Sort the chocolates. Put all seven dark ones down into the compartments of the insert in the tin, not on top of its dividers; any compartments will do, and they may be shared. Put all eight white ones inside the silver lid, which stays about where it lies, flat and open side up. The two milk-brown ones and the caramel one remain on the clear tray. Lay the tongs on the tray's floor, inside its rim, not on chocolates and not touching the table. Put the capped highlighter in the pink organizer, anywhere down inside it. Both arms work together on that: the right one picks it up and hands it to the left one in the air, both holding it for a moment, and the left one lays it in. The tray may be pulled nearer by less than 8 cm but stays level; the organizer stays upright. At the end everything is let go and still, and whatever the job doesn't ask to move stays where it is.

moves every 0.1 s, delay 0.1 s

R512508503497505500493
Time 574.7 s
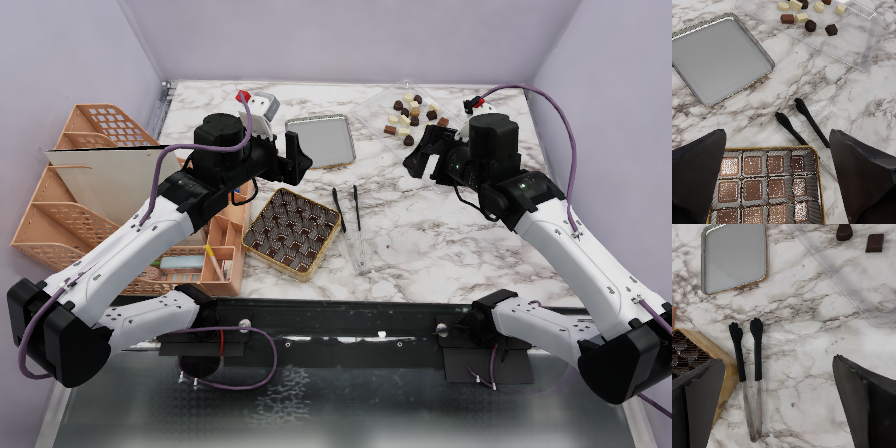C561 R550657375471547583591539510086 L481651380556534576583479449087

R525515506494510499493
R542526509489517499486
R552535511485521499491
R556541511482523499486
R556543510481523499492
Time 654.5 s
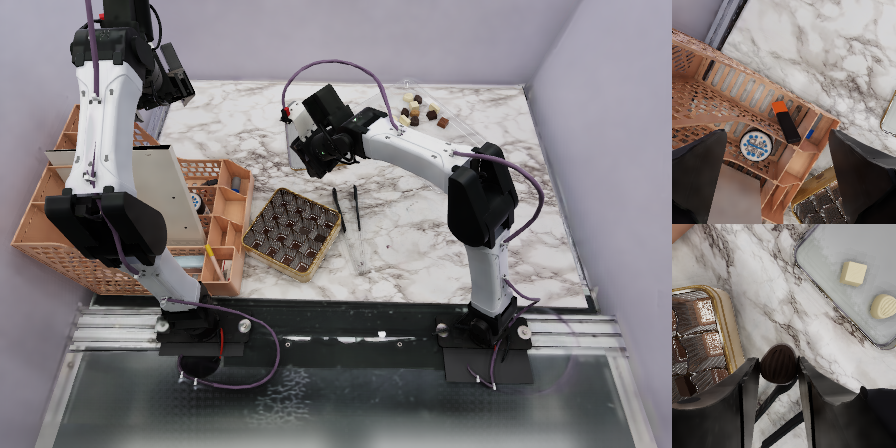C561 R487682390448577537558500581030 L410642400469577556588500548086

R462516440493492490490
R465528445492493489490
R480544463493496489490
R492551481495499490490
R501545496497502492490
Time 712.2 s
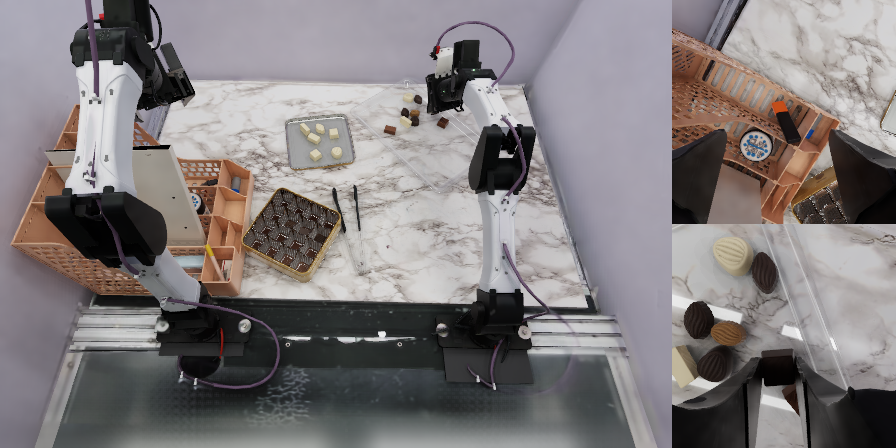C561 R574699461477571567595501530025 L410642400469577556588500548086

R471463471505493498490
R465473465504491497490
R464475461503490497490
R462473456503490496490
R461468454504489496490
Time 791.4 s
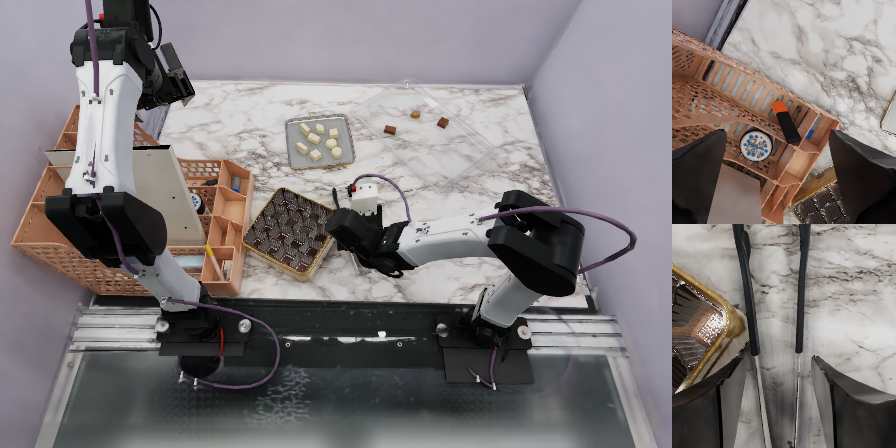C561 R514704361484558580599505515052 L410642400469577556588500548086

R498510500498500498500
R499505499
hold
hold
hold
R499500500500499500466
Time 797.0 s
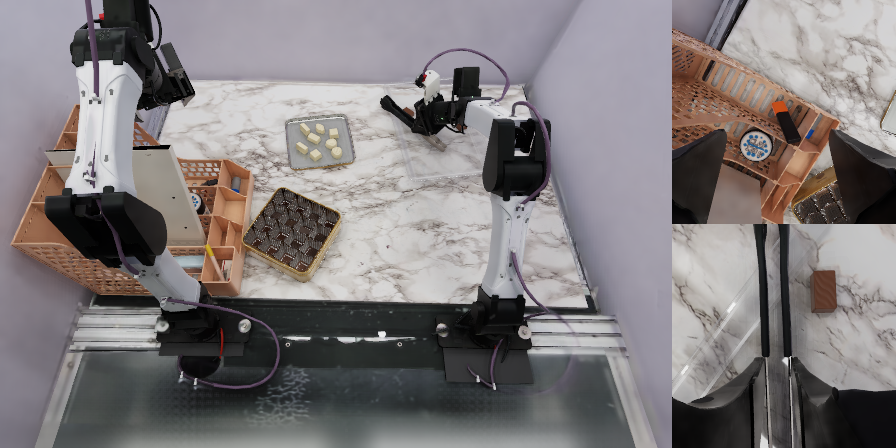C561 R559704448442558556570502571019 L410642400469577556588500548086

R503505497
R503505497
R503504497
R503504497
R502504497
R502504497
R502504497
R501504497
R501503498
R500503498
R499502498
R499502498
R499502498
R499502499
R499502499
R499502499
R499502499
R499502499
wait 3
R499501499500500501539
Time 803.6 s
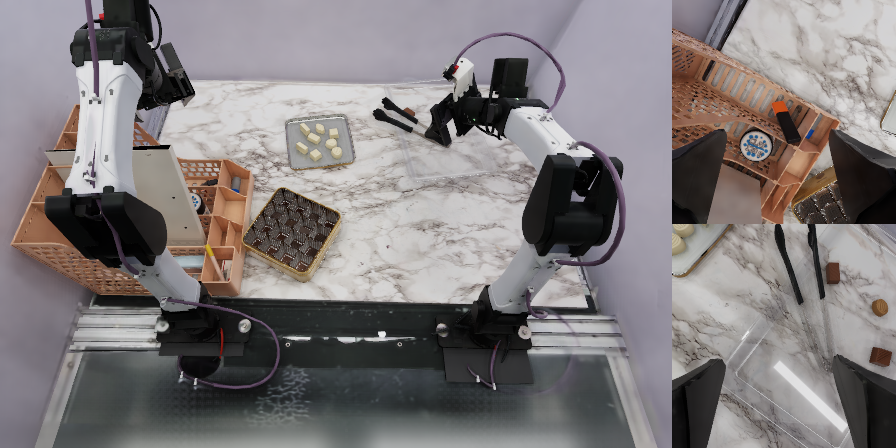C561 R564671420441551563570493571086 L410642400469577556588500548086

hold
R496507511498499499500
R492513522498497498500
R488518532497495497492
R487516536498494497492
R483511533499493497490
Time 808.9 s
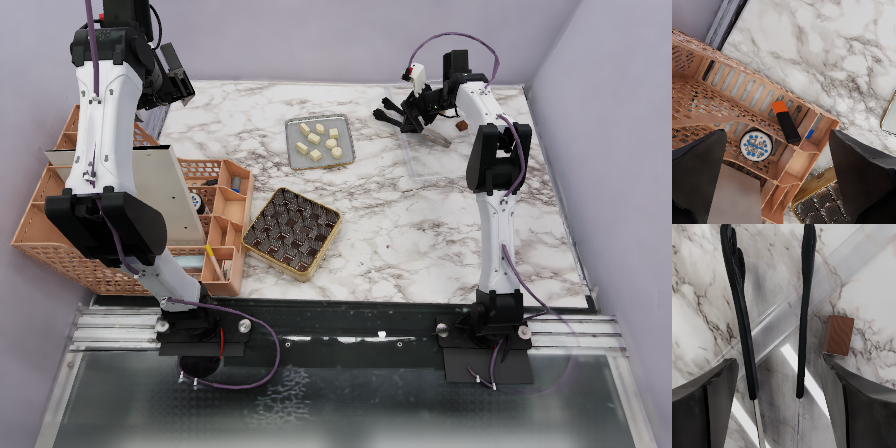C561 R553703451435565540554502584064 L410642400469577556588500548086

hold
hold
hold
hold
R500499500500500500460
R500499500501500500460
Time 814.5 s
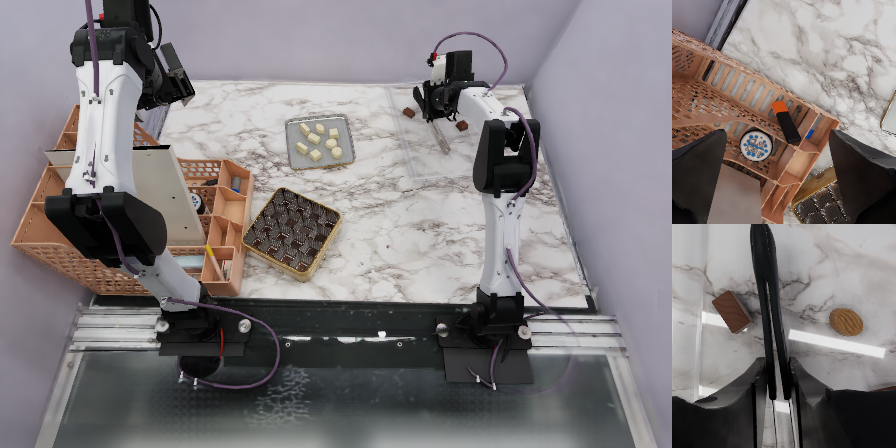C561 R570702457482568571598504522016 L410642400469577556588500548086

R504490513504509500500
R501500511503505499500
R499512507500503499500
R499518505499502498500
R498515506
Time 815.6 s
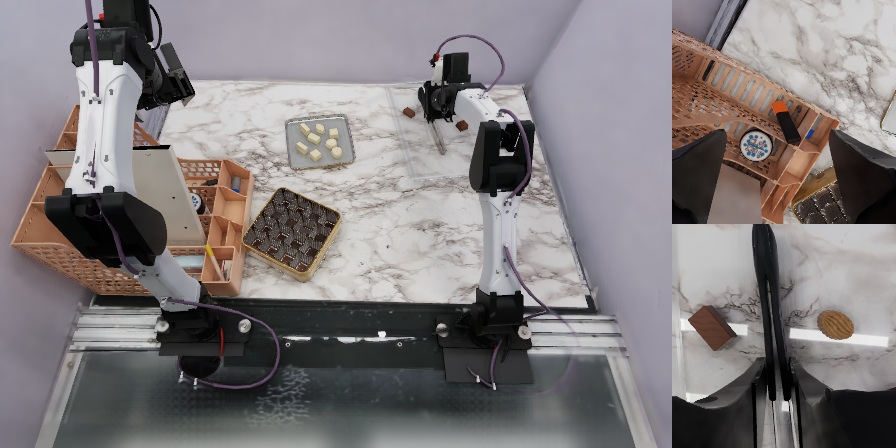C561 R572706459488569572599504512016 L410642400469577556588500548086

R498498503
R498498503
R499498502
R501498501
R502499500
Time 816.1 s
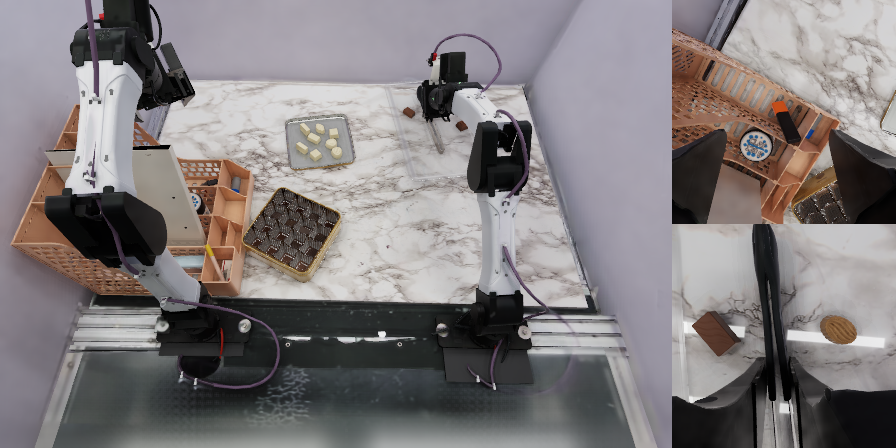C561 R571705460490568572599502512016 L410642400469577556588500548086

hold
hold
R501499500500500500540
R501499500500500501540
R501500500500500500532
hold
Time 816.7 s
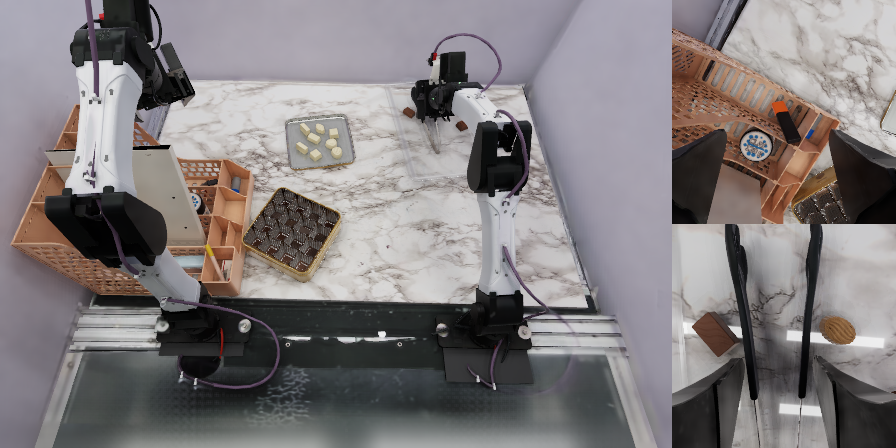C561 R571705460490568572599502512056 L410642400469577556588500548086

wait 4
R500485499503500501500
R500470499505500501500
R500455499508500501500
R500441499510500501500
R517443510515500502486
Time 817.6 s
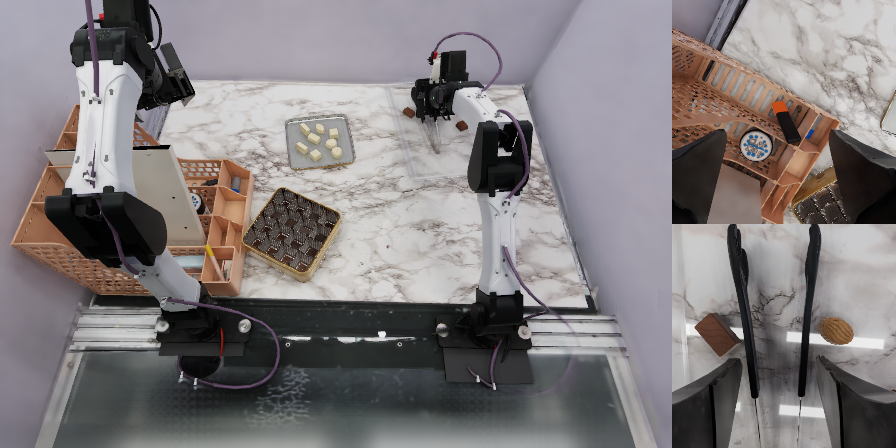C561 R571703460490567573599502512059 L410642400469577556588500548086

R535452521518501502486
R551472530519501502475
R564489534518502501485
R565497537518501500475
R557505540518500499485
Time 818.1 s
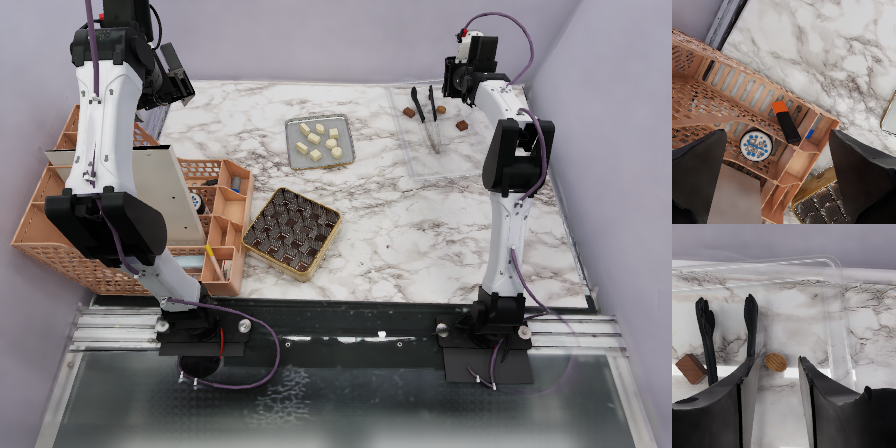C561 R587688469493550586600502506029 L410642400469577556588500548086

R548508540518498499480
R544504538518497499490
R529507528513496500487
R518511520509496500495
R506514509504496499500
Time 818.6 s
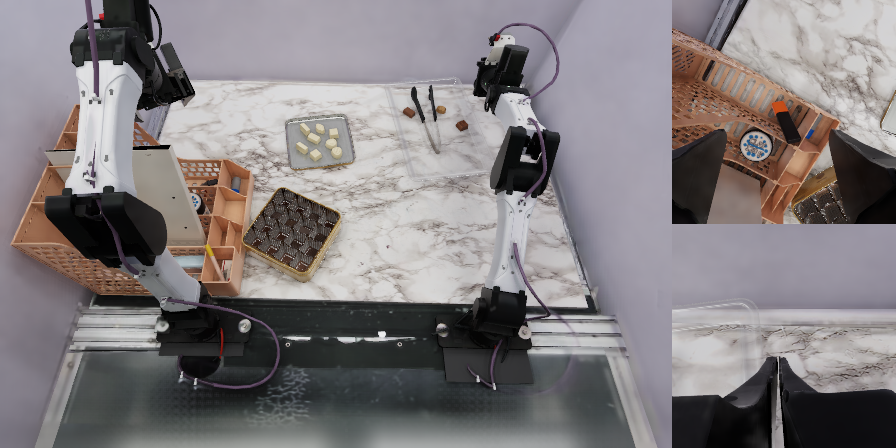C561 R609694481496536593600502503000 L410642400469577556588500548086

R500514504501496499500
R497509502501497499500
R497503502502497499500
R497500503502497499500
R497501502502497499500
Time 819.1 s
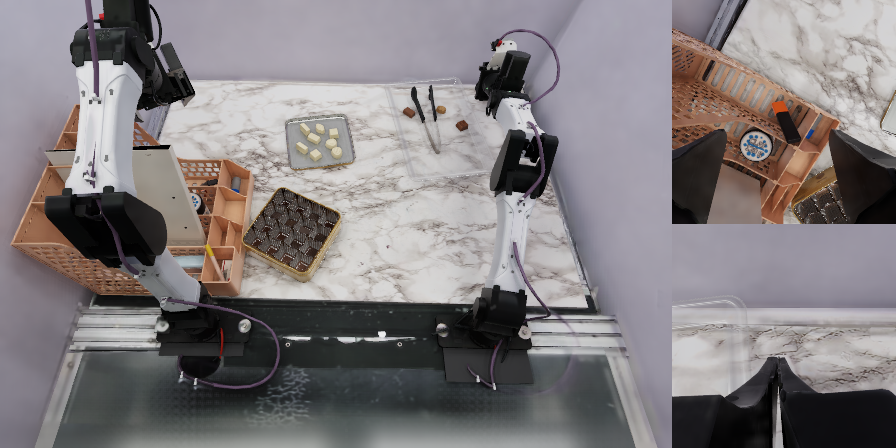C561 R610698482495535594600503504000 L410642400469577556588500548086

R497502502501497499500
R497502502501497499500
R498503501
R499502501
hold
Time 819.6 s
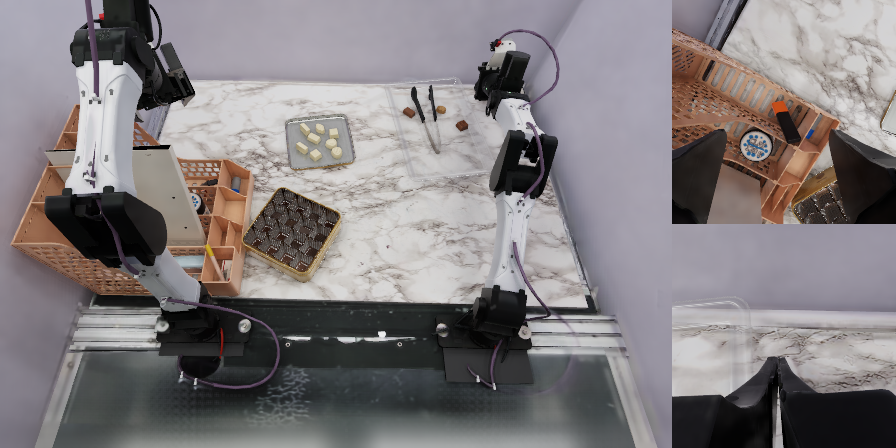C561 R610698482493534594600503506000 L410642400469577556588500548086

hold
hold
hold
R500506500
R500512500499501500500
R499518500498501500500
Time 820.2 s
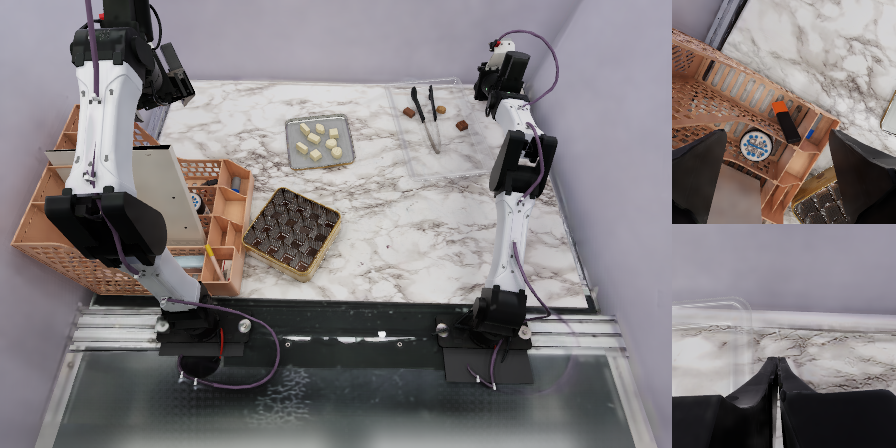C561 R609698483493533594600502507000 L410642400469577556588500548086

R499523499497501500500
R498523499496500500500
R496520499497500500500
R491511500
R485504499499499500500
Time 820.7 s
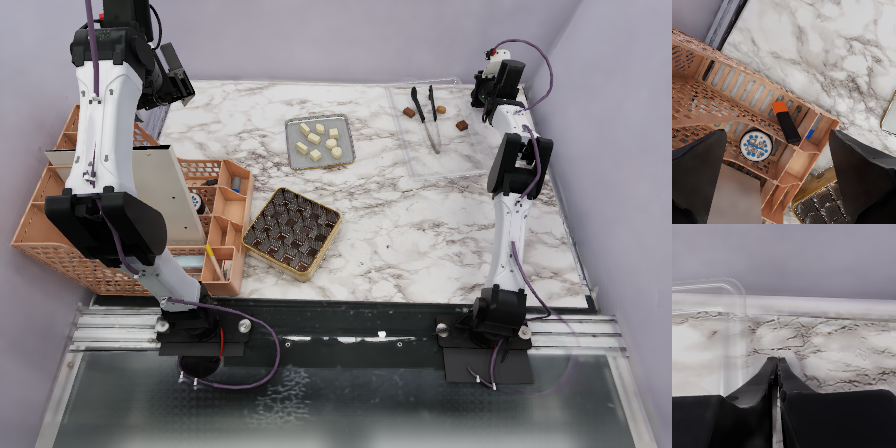C561 R609706482493536593600503507000 L410642400469577556588500548086

R480499500500498500500
R476500499
R475501497499497500500
R476502496498497500500
R474503494497497500500
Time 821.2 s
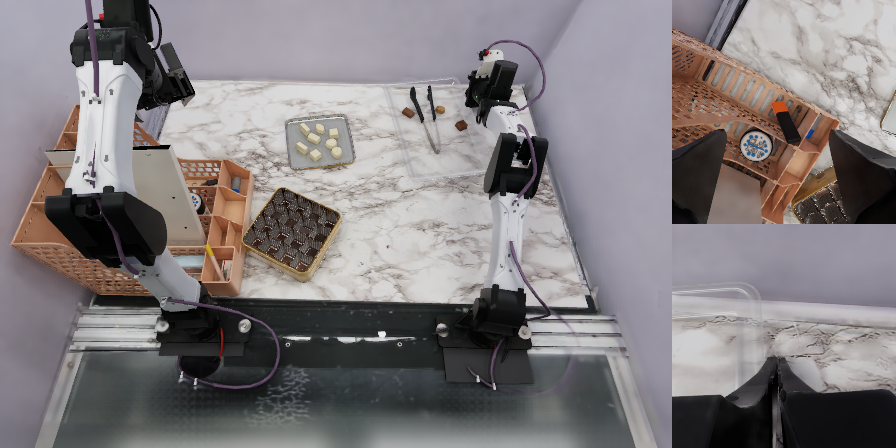C561 R605706484491534594600501509000 L410642400469577556588500548086

R470503493496497501500
R466503492495496501500
R463504491494496501500
R463504490494495502500
R466504489493496502500
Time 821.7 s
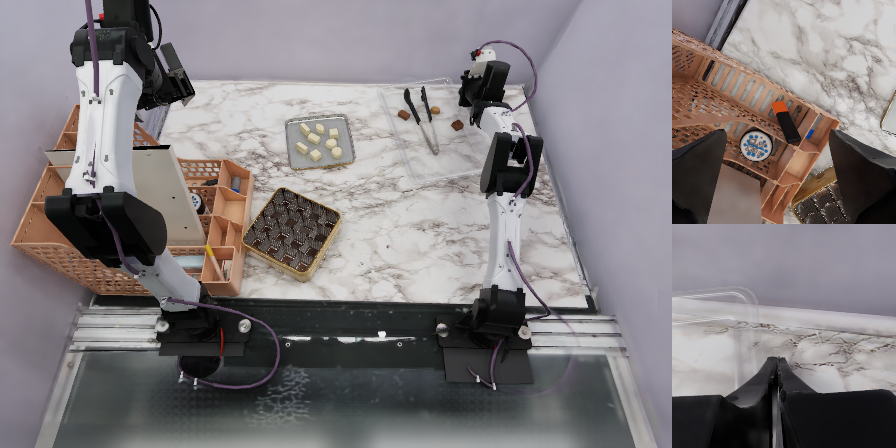C561 R599705485488532594599500512000 L410642400469577556588500548086

R470505489493496502500
R472505489493497502500
R477504489493497502500
R481504489493498502500
R484504489493498502500
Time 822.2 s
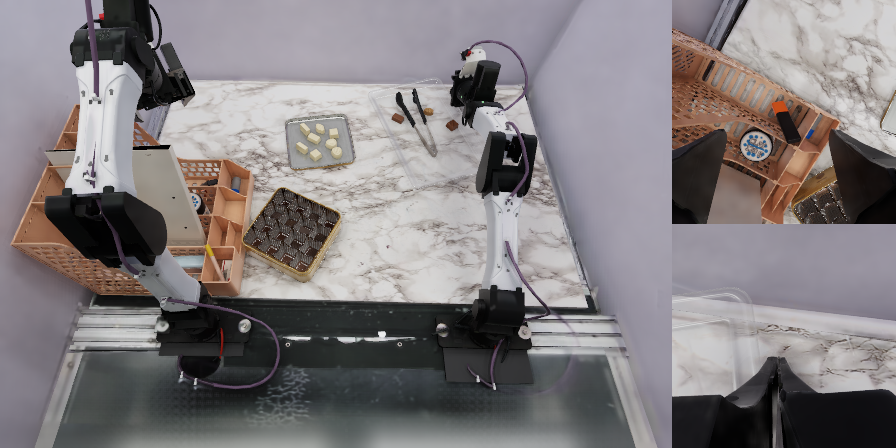C561 R593705485486531594599500515000 L410642400469577556588500548086

R486504489493499502500
R486505489493499502500
R486504489493499502500
R487504490493499502500
R491504493495499501500
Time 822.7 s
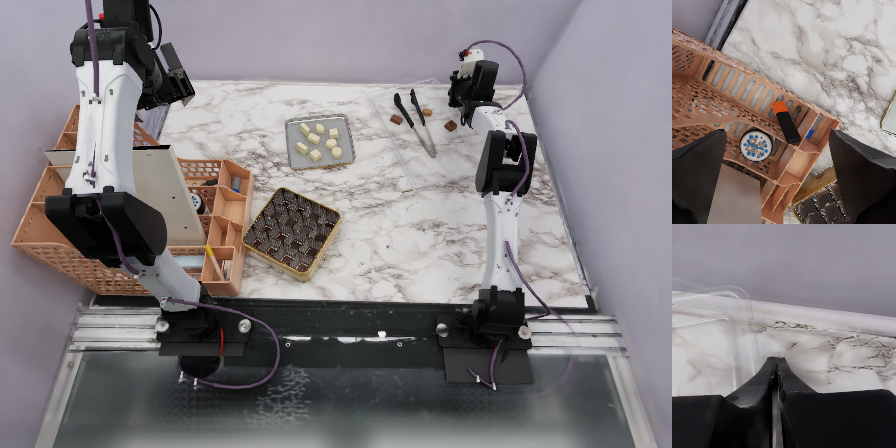C561 R591705484485533593599500516000 L410642400469577556588500548086

R496504495496500501500
R501503497
R504502499
R504502500
R503501500
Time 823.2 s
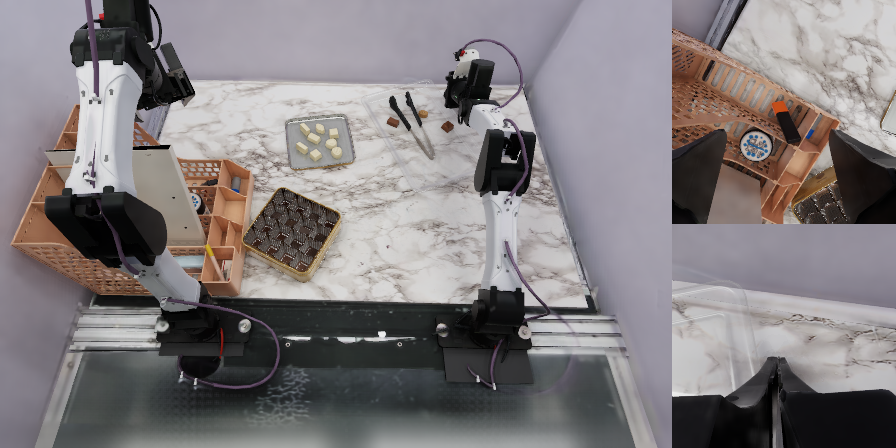C561 R588706482484537592599502517000 L410642400469577556588500548086

R504501500
R504501500
R503501500
R503501500
R503501500
R502501501
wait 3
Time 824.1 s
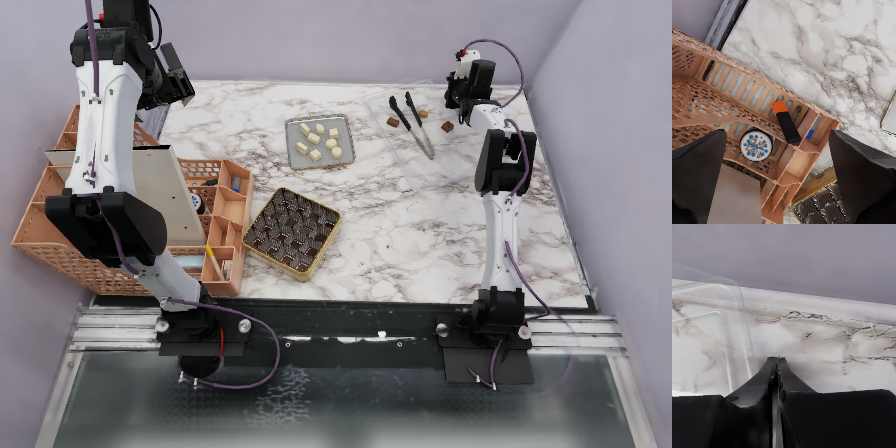C561 R589706482484537591599502516000 L410642400469577556588500548086

hold
R494499501501499500500
R488499501501497500500
R482499501501496501500
R476499501501495501500
R472499501501495501500
R468499501501494501500
R471500501501494501500
R477500501501495501500
R484501501501496501500
R489501502
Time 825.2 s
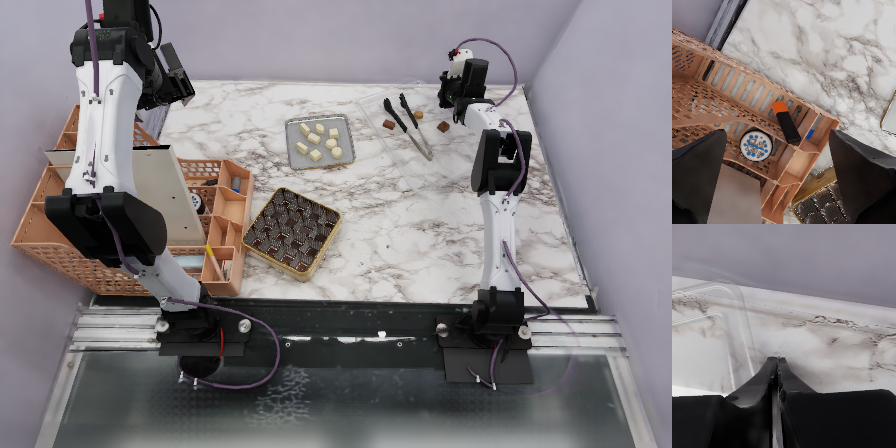C561 R583706482481538591598503520000 L410642400469577556588500548086

R490501502
R491501502
R492501502
R494501502
R498502502
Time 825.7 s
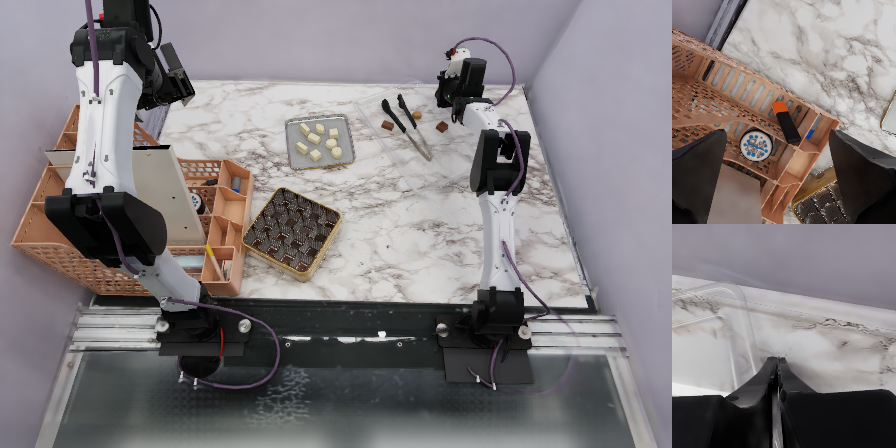C561 R581706482478538590598503522000 L410642400469577556588500548086

R500502502
R501502502
R502502501
R502501500
hold
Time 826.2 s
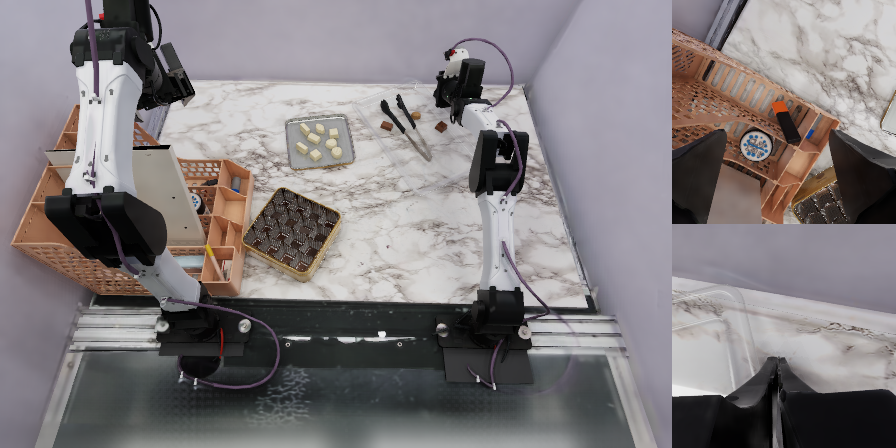C561 R580706483478536590597503523000 L410642400469577556588500548086

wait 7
R509498500
R517496500
R520482501502501499500
R519468502504501499500
R521453500506501498514
R520437499508501498507
R521430489505499497515
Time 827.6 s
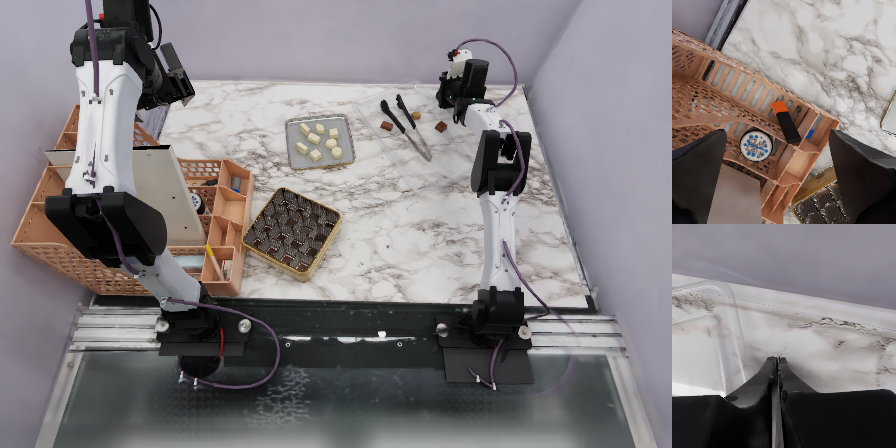C561 R583706482478537590597504522005 L410642400469577556588500548086

R522425480503498496507
R524428471500497495524
R525436465498497495517
R526446457494496494531
R527455451491495494520
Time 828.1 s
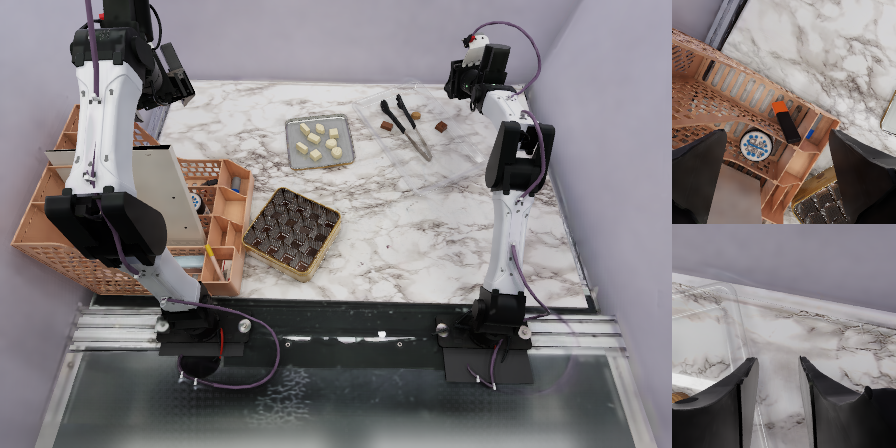C561 R588691474477541588597504524034 L410642400469577556588500548086

R527459446488494493535
R527458442487494493522
R523462448489494494525
R518467453491495495511
R512474464493495496512
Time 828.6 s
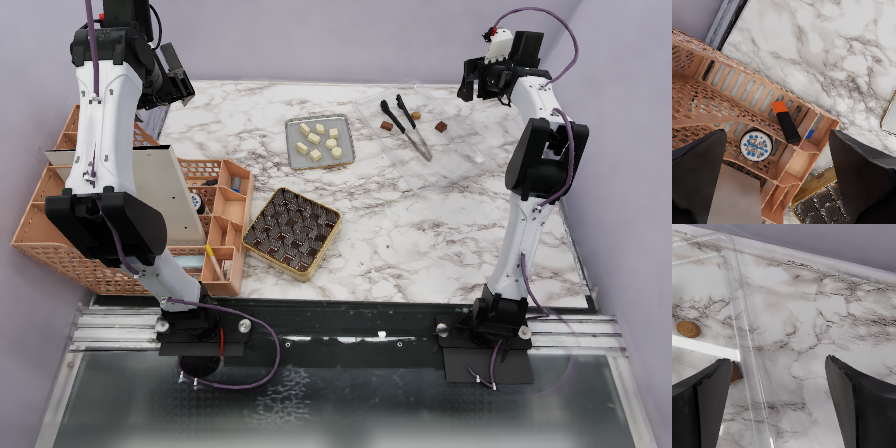C561 R597680458475554580596504528078 L410642400469577556588500548086

R509481470494496497505
R506484479497496497500
R506481486500497497500
R506476491502498497500
R505475493503499498500
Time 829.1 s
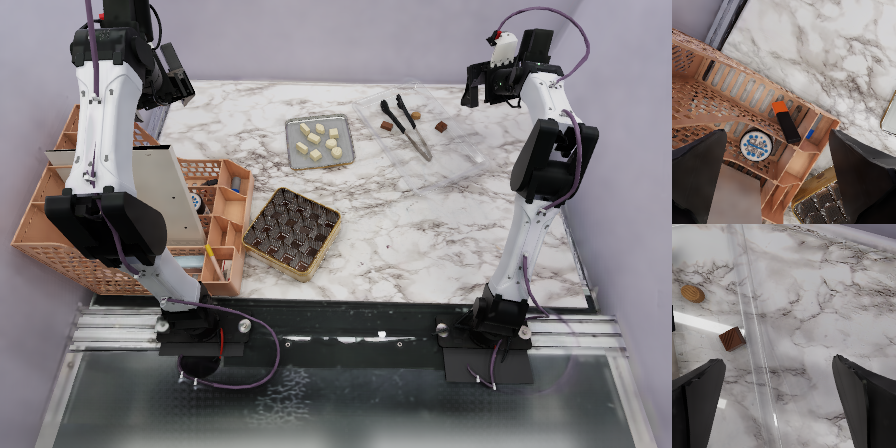C561 R598681451473562574595505530086 L410642400469577556588500548086

R505474494504499498500
R506472495505499498500
R506473496505499498500
R504479497504499499500
R502491499
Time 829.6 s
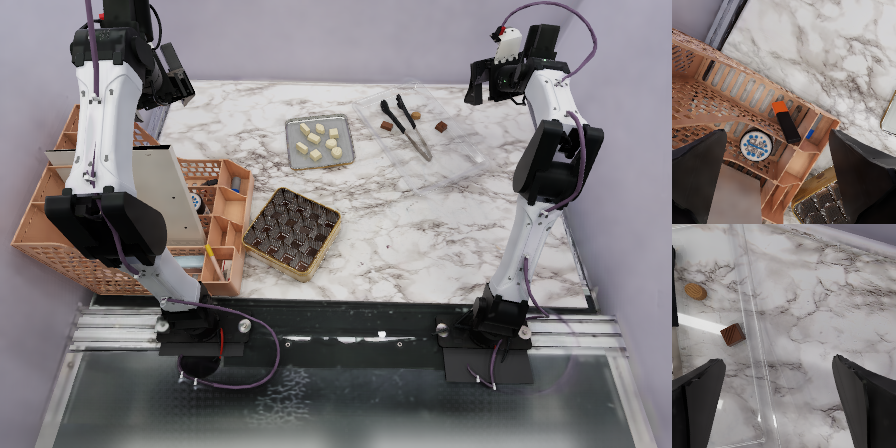C561 R599675449474560575595503531086 L410642400469577556588500548086

R499502500
R498508501
R499508501
R499508502
R499507502
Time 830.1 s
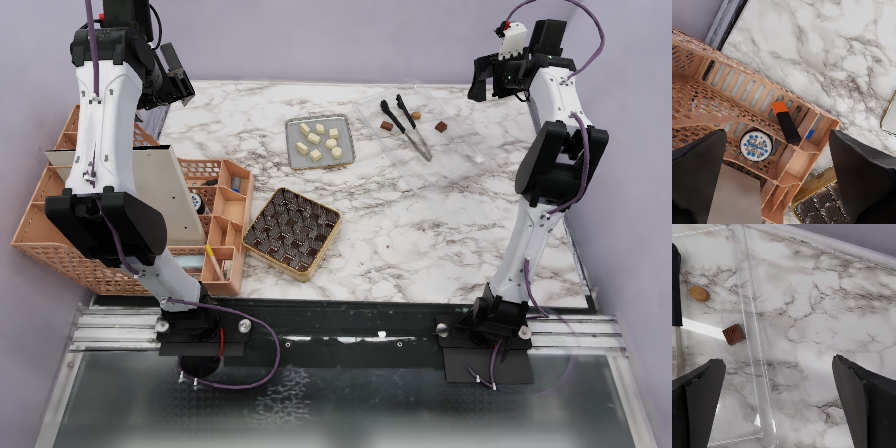C561 R600673449473559576595502532086 L410642400469577556588500548086

R499507502
R500507502
R500507502
R500506502
R500504502
hold
R501497501
R501496501
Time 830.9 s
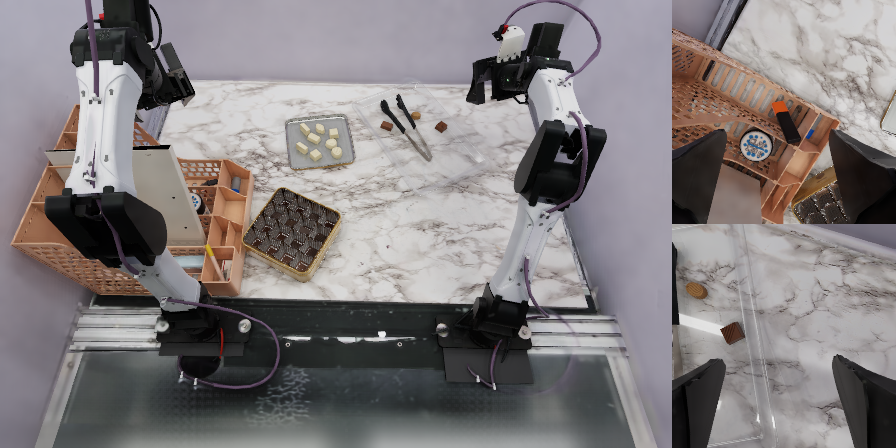C561 R600675449473560575595503532086 L410642400469577556588500548086

R501496501
R500496501
R500496501
R500497501
R500498500
hold
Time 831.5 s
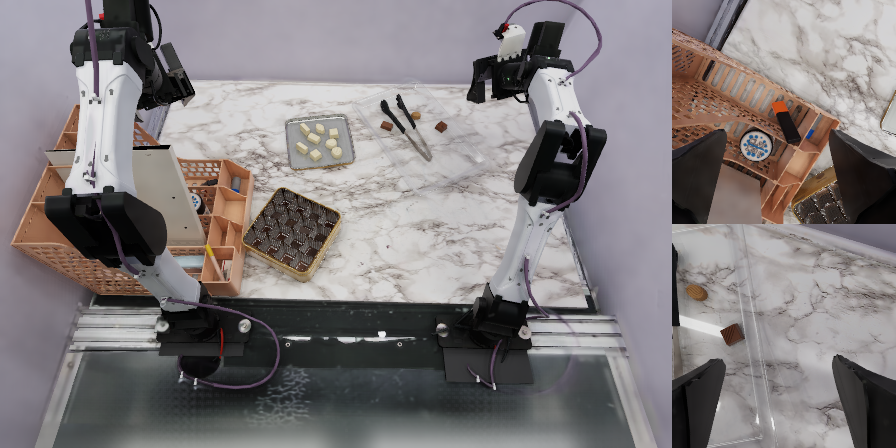C561 R600674449473560576595503532086 L410642400469577556588500548086

hold
hold
hold
hold
hold
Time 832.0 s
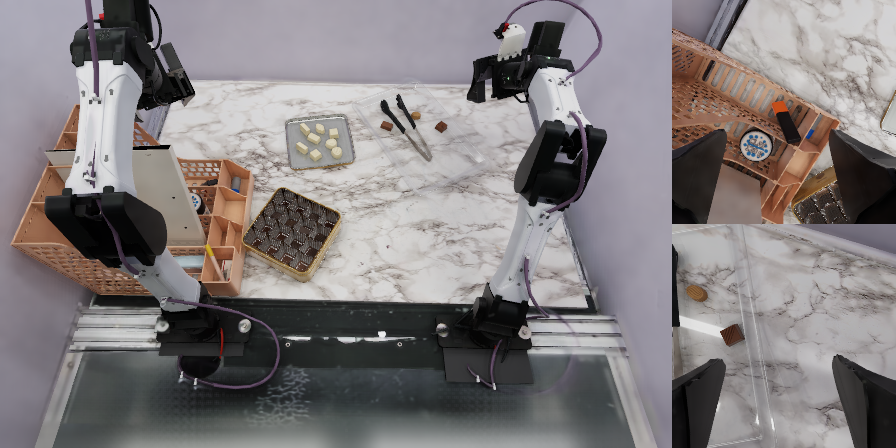C561 R600674449473560576595503532086 L410642400469577556588500548086

hold
hold
hold
hold
hold
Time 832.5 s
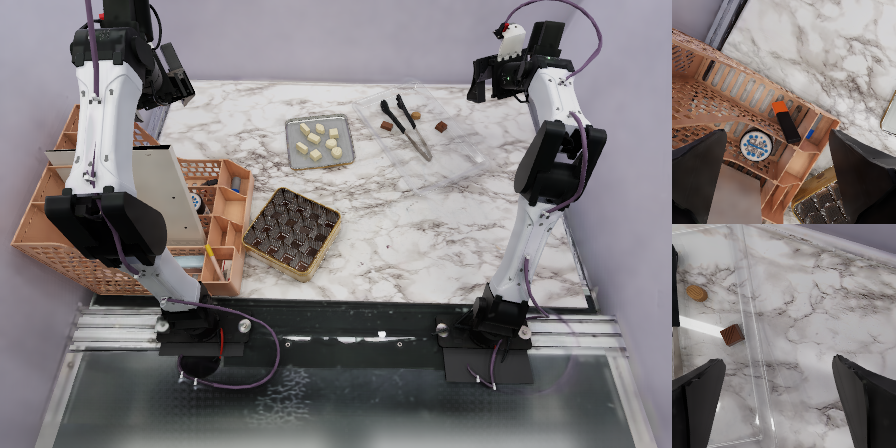C561 R600674449473560576595503532086 L410642400469577556588500548086

hold
hold
hold
hold
hold
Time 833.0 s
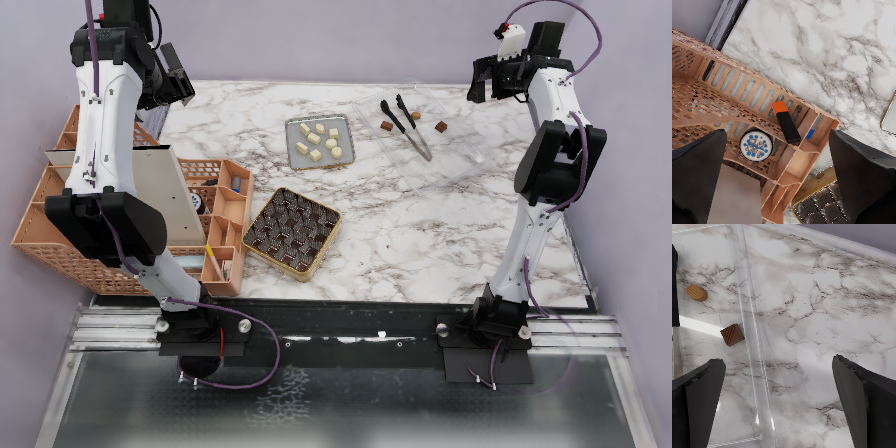C561 R600674449473560576595503532086 L410642400469577556588500548086

done
